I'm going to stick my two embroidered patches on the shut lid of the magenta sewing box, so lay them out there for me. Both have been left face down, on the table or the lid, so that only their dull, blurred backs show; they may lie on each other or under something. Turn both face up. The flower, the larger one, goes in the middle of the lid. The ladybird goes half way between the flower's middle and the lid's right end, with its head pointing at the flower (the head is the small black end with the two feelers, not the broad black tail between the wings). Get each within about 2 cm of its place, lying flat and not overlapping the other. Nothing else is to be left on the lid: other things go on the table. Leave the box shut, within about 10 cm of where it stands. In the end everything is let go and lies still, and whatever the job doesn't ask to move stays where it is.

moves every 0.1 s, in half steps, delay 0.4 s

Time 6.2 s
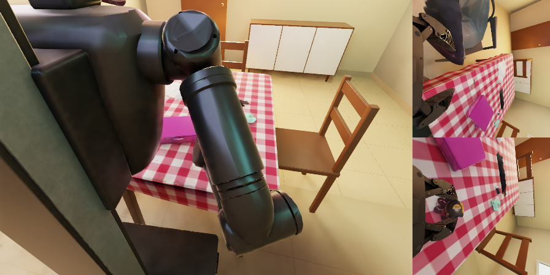C539 R526645420544557569584500446046e517581294 L343609433546557568585496447092e358589321

hold
R503498503e503500501
R504502511502494499490e506502505
R506504525503488497490e509504508
R515508535505484494490e512506513
R519510547507480496490e516508518
R524512549506476494490e519508521
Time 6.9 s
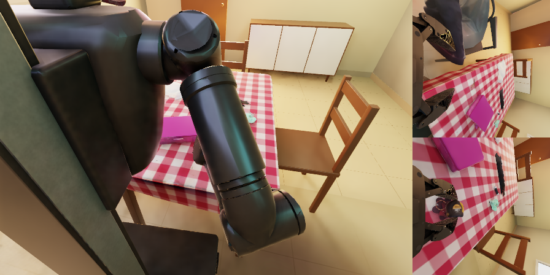C539 R526644421543557570585501448046e518581295 L343609433546557568585496447092e358589321

R527512552506474492490e522510525
R531512553504472492490e523510528
R534512550503470495490e524508530
R539512546503468495490e526508530
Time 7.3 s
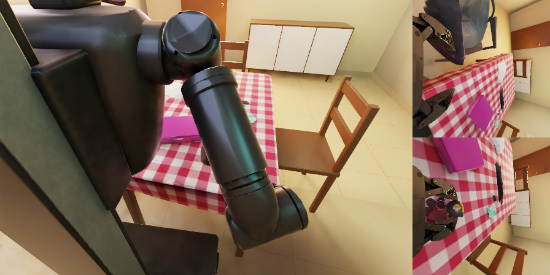C539 R528646430532553579592500462046e521582298 L343609433546557568585496447092e358589321

R544514541500470494490e526506532
R546512534498470494490e527506534
R546508528497470497490e527504534
R552506520497474497490e526502532
